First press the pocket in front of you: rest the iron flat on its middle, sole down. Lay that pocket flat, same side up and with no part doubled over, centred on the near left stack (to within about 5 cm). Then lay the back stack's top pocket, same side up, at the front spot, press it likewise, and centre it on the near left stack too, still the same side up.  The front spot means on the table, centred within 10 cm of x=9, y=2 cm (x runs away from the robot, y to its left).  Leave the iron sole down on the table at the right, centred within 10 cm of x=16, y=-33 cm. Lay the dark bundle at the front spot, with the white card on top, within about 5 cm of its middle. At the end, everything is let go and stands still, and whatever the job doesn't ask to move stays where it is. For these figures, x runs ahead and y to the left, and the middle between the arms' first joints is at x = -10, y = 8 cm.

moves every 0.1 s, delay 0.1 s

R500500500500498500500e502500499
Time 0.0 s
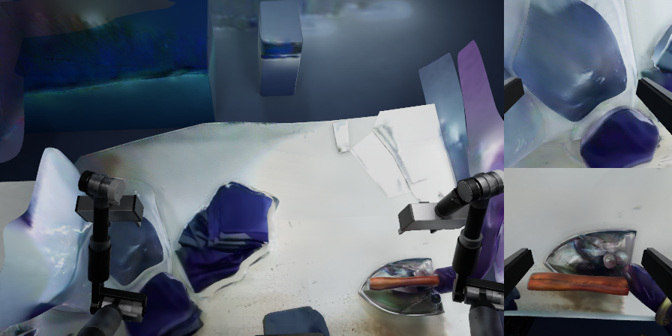C564 R615783337498600502600502503082e639784296 L407796349500600500600500500082e403788292

R503501499501491498500e509498498 L502501498
R505503498502481497500e518497495 L502501498
R507505496501474496500e525495492
R508507492500468496500e531493489
R508509488499463496500e536491486
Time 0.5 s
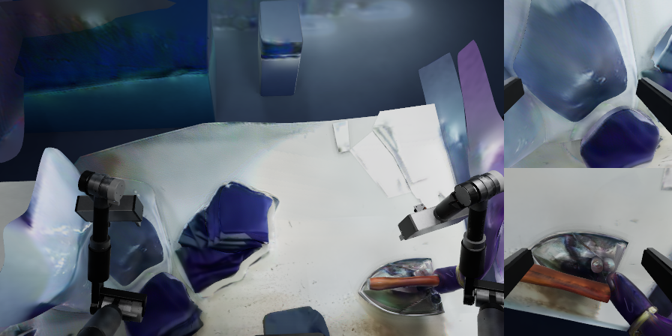C564 R615786336499600503594500535082e647783294 L407796349500600500600500500082e403788292

R508512484498461496500e539489484
R509514478496460497500e539488481
R509515473493460499500e538486480
R508515470492462500500e536485480
R508514468492466502500e533485480
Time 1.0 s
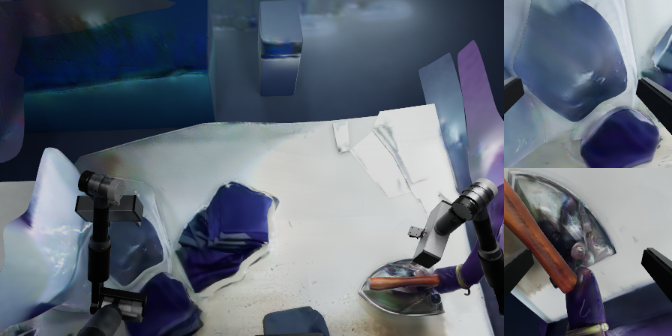C564 R618793325501600496543503590082e666777286 L407796349500600500600500500082e403788292

R508512468491471503500e529486480
R507509471492476503500e524487484
R506506478494483502500e518490488
R505504486496490501500e511493492
R503501495499497500500e504497497
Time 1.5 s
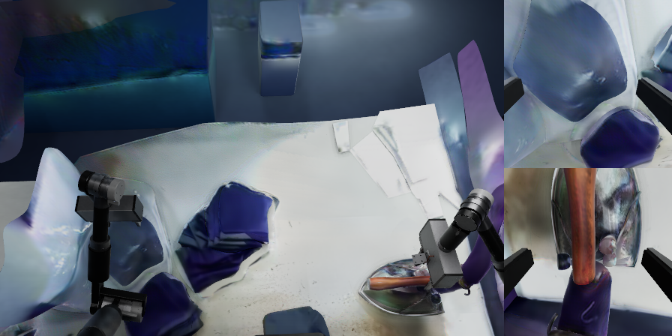C564 R620797312500599484500516599082e678772278 L407796349500600500600500500082e403788292

R502500499
hold
hold
R502499499
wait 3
R500514498e503502491
R502540494e509506472
R504545490e510506468
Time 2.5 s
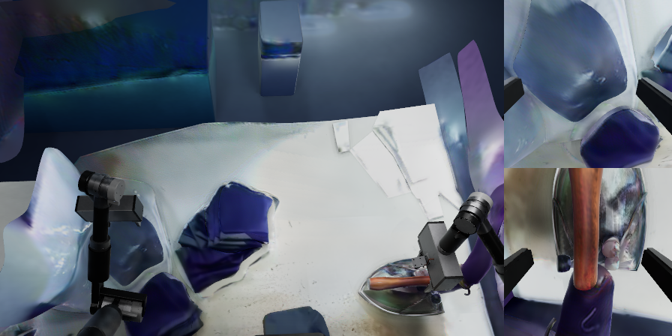C564 R620800311499599483497517599082e679771276 L407796349500600500600500500082e403788292

R503522493e505502484
R502505497
hold
hold
hold
R500500500500499500460 L500500500500500500460
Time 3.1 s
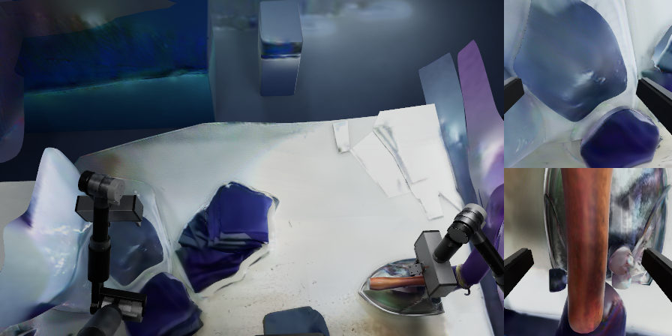C564 R621811308500598483497517598082e682773268 L407796349500600500600500500082e403788292

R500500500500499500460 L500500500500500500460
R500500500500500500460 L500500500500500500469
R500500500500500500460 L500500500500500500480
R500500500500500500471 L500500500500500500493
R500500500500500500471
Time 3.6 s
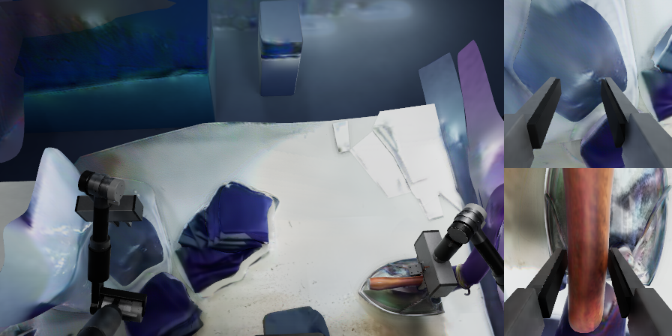C564 R621811308500598482496518598030e682772268 L407796349500600500600500500028e403788292

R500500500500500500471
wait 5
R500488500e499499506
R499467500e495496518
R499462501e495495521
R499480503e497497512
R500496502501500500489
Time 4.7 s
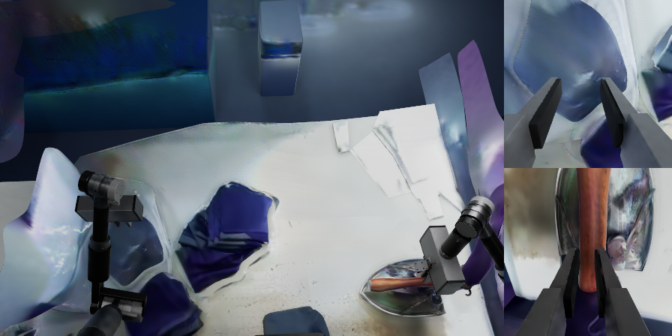C564 R622801308500598483497517598005e681771273 L407796349500600500600500500027e403788292

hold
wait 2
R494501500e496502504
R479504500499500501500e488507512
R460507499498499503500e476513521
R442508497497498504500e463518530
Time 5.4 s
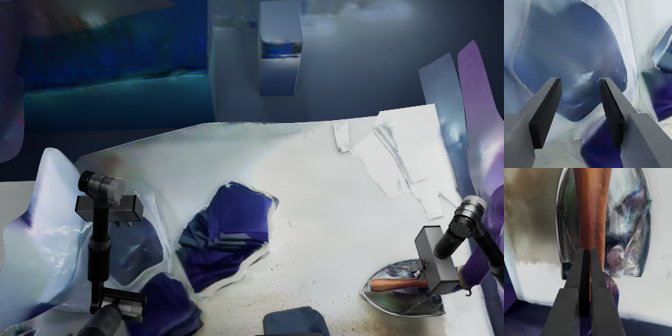C564 R618801308500598482497518598000e679772276 L407796349500600500600500500027e403788292

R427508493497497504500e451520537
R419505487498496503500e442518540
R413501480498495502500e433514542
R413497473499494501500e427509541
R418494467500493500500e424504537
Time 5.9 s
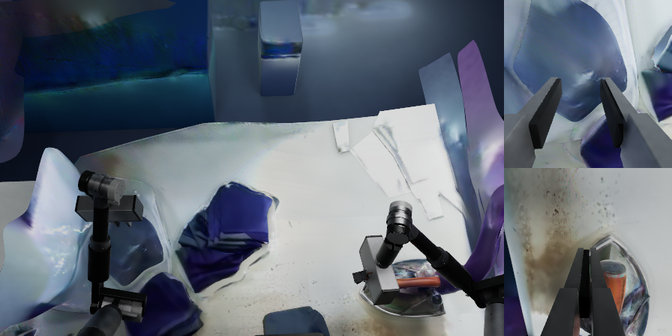C564 R576804300496597477492523597000e648781295 L407796349500600500600500500027e403788292

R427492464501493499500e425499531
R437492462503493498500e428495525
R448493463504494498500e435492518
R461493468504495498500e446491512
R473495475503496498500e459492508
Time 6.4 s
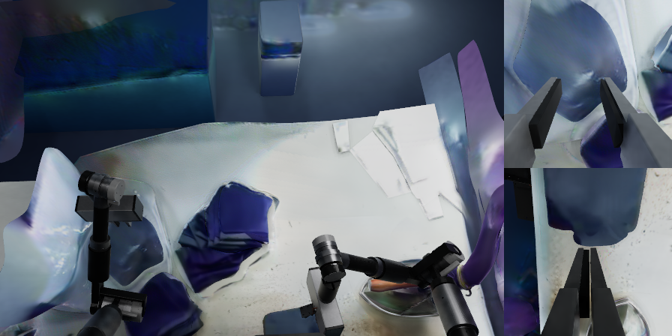C564 R545801282501598479484521596000e614781308 L407796349500600500600500500027e403788292

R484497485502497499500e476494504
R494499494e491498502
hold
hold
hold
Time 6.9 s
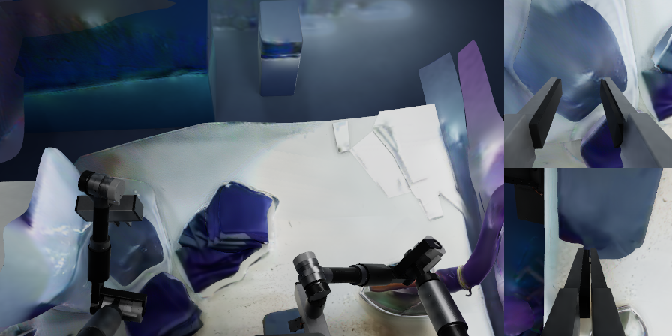C564 R538799275503598483480518596000e603778309 L407796349500600500600500500027e403788292

hold
R500500500500500500540
R500500500500500500540
R500500500500500500540
R500500501500500500540
R500500500500500500526
R500500500500500500507
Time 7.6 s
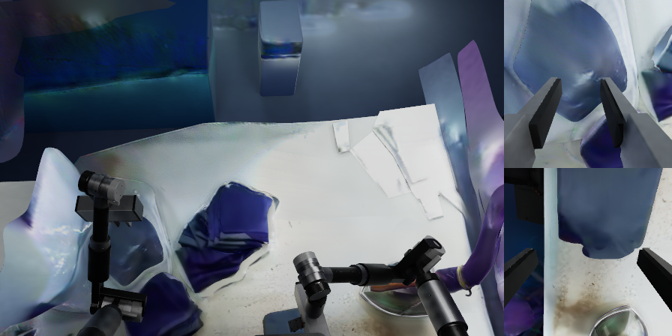C564 R538799275503598483480518596078e603778309 L407796349500600500600500500027e403788292

hold
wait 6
R505501504e505500501
R518504515500501498500e520499502
R535508529501501496500e539496504
R552511540502502494500e556493503
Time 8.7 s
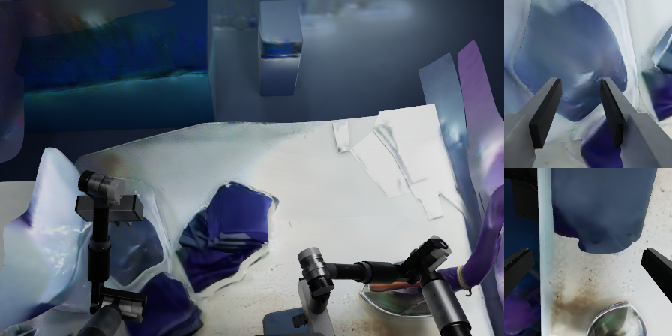C564 R543801279505598483480518596081e610778310 L407796349500600500600500500027e403788292

R568510545502503493500e570490499
R580507545502503492500e579486493
R588504541501503492500e582481486
R589499533501504492500e580478479
R590495526501505492500e575477473
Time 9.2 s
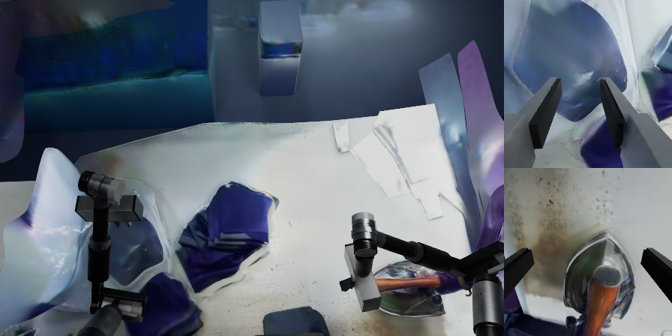C564 R581805302517598486485517597081e646771308 L407796349500600500600500500027e403788292

R583492518500504493500e566477469
R571491510500503494500e553479470
R552492504500502496500e538483476
R532495502500502498500e523489484
R512498501e508496494
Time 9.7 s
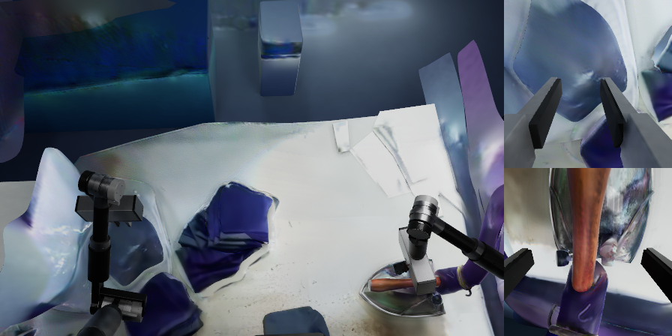C564 R616801310526595485491518598081e674761296 L407796349500600500600500500027e403788292

R502499500
hold
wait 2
R504514498500501499500e507497494
R512539493500503499500e522492480
R516542490500504500500e525490476
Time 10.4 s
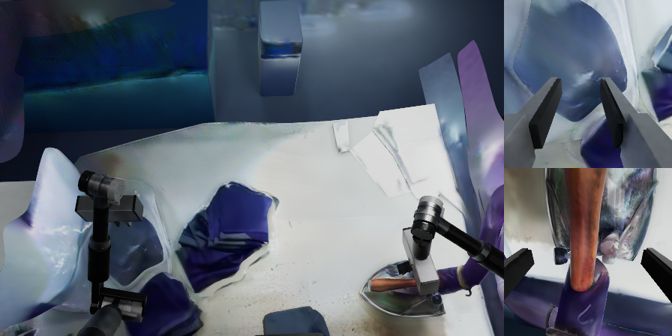C564 R618806309526595485493517598081e678760293 L407796349500600500600500500027e403788292

R511521492e513495486
R504504497
hold
hold
hold
R500500500500500500460
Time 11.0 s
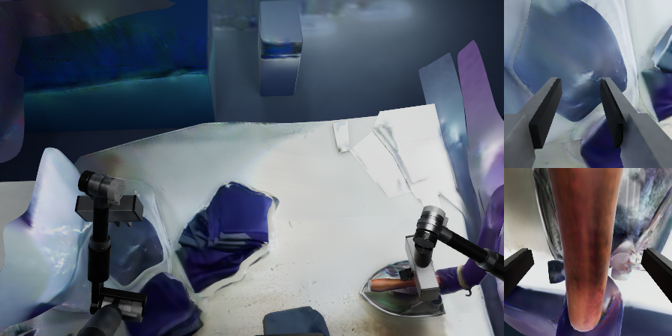C564 R622813307526595484496517598081e684757287 L407796349500600500600500500027e403788292

R500500500500500500460
R501500500500500500460
R500500500500500500460
R500500500500500499471
R500500500500500500471
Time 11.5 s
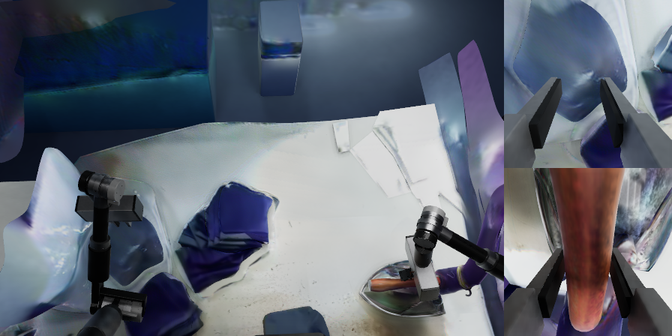C564 R622813307526595484496518598030e684757288 L407796349500600500600500500027e403788292

R500500501500500500471
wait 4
R499488500e499497504
R500466500e498491511
R500462501e498490511
R500480503e499494506
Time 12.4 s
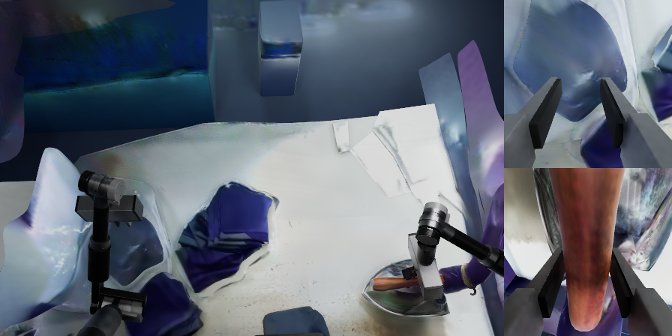C564 R622807306526595483496518598030e683756289 L407796349500600500600500500027e403788292

R500496501
hold
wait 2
R495500501e497501503
R483502502500499501490e488504512
R467504502499498502490e476508523
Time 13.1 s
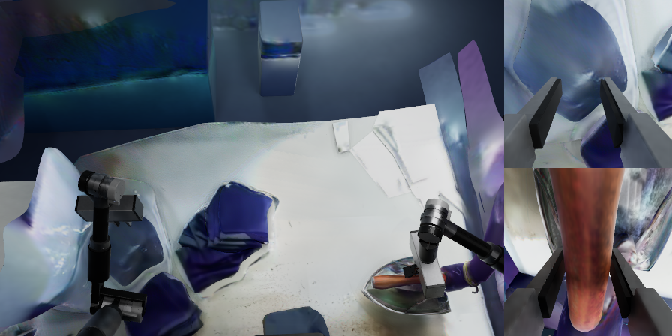C564 R620803307526595484496517598030e680755293 L407796349500600500600500500027e403788292

R451505501499498502490e463511533
R439505499499498502490e451513539
R429504494498496502490e438514542
R423503487498495502490e428512541
R420501479498494501490e420510537
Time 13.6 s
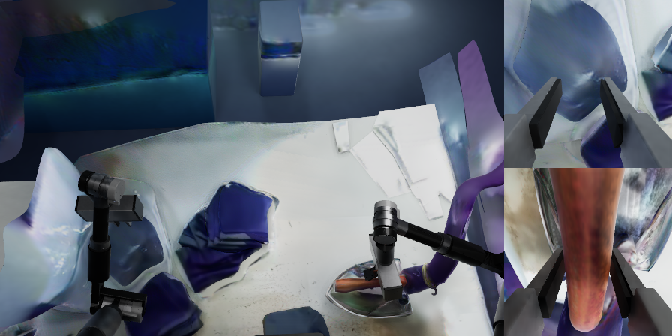C564 R591805305524596483493520598030e656761309 L407796349500600500600500500027e403788292

R422499473499494500490e416507530
R426497467500495499490e414504522
R431495462501495499490e414501515
R439494460501494499490e420499507
R449493462502495499490e429497501
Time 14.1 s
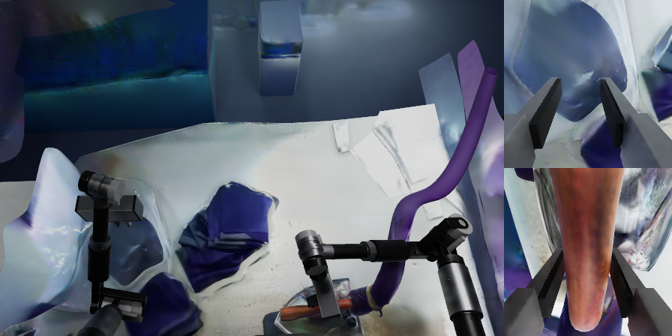C564 R553804288526595484485520597030e614764321 L407796349500600500600500500027e403788292

R460494466502496499490e441496497
R472495473501497499490e456497495
R484497483e474498496
R494499493e490499499
hold
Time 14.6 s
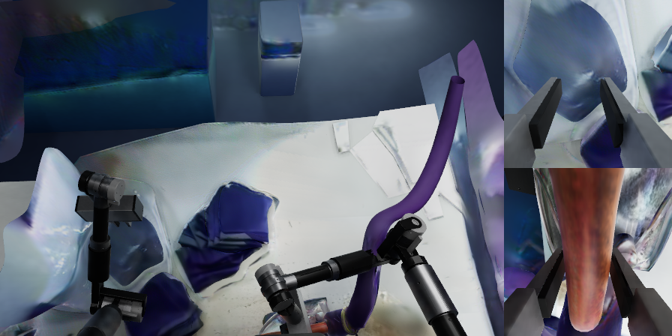C564 R538802274528595488481518596030e591763319 L407796349500600500600500500027e403788292

hold
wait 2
R500510501e502509495
R500531501e508527483
R501535499e509531480
R501517496e504516489
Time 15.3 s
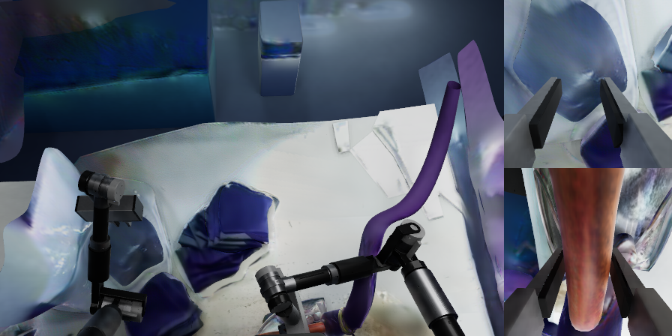C564 R537810275528595488481517597030e592768316 L407796349500600500600500500027e403788292

R500504498
hold
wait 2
R500500499500500500514
R500500499500500500513
R500500500501500500506
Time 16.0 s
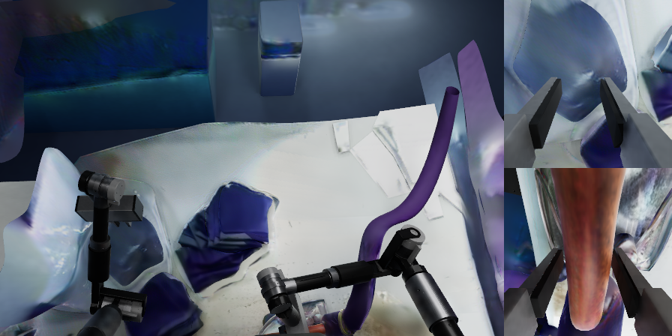C564 R538812274528595488481518597036e593772314 L407796349500600500600500500027e403788292

hold
hold
hold
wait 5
R500500500500500500460
R500500500500500500460
